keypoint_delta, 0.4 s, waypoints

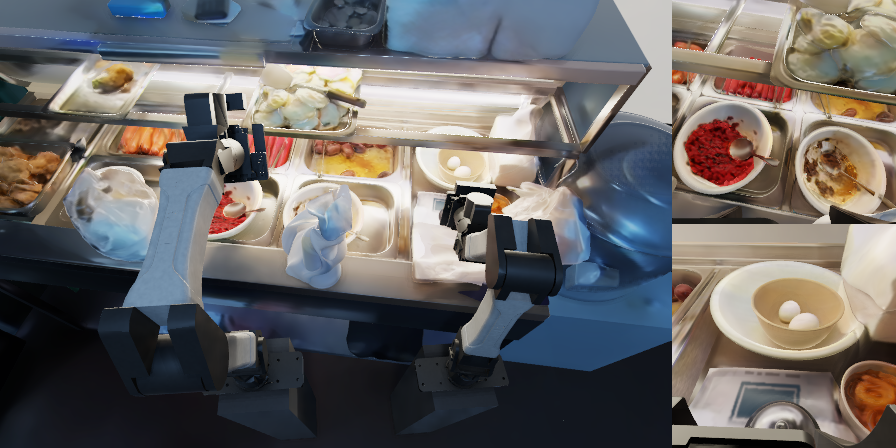R 326 854 596, 13 42 90, 99 0 -15, 55. L -198 556 492, -2 67 74, 100 -3 5, 74. Camera 842, -2 83 55, 100 2 0

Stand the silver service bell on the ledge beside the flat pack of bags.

R501496507504494502495494503 L500500500
